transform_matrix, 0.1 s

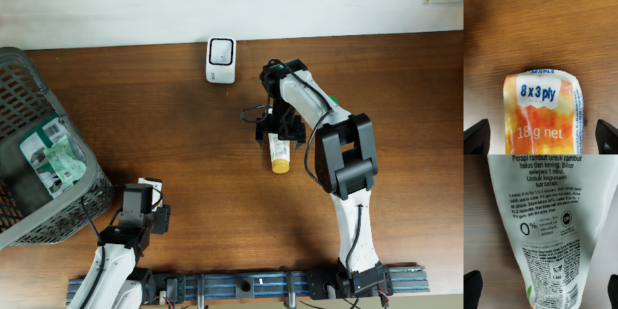R 364 -107 51, -30 3 -95, -8 -100 -1, 88. L 198 251 29, 42 9 -90, -12 -98 -16, 77. Camera 21 16 906, 35 1 -94, -3 -100 -2
right matrix: 0.951 -0.077 -0.299 0.364 -0.071 -0.997 0.031 -0.107 -0.301 -0.008 -0.954 0.051; gripper: 0.088
left matrix: 0.900 -0.117 0.419 0.198 -0.171 -0.981 0.094 0.251 0.400 -0.156 -0.903 0.029; gripper: 0.077

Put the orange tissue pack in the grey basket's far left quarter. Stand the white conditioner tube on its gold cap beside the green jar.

right matrix: 0.947 -0.059 -0.317 0.360 -0.056 -0.998 0.018 -0.113 -0.317 0.000 -0.948 0.024; gripper: 0.089
left matrix: 0.906 -0.102 0.410 0.196 -0.156 -0.983 0.100 0.251 0.392 -0.155 -0.907 0.021
